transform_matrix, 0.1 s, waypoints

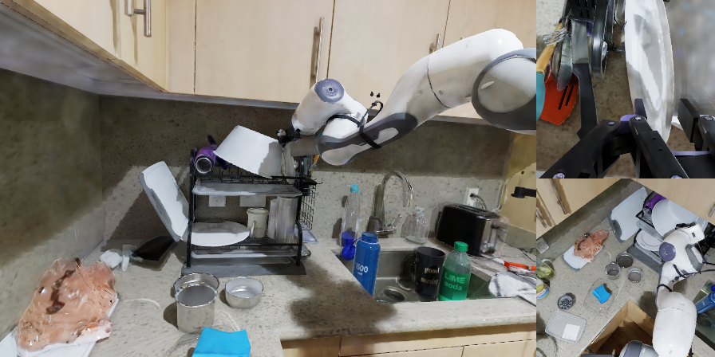R 766 -322 449, 71 -56 -43, 57 81 -11, 35. Camera 189 502 494, 62 -77 -17, -77 -63 6
matrix: -0.414 0.572 0.708 0.766 0.167 0.812 -0.559 -0.322 -0.895 -0.113 -0.431 0.449; gripper: 0.035

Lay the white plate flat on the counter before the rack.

matrix: -0.395 0.567 0.723 0.784 0.152 0.817 -0.557 -0.330 -0.906 -0.110 -0.408 0.451; gripper: 0.000
